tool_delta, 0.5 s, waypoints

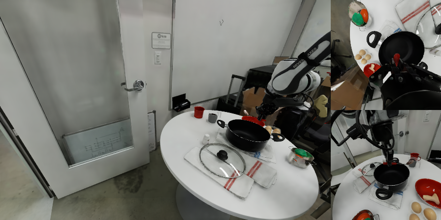R 590 408 685, 0 100 6, -99 1 -11, 16. Camera 605, 1 47 88, 100 -3 0

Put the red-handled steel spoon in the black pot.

R544547588500492507484
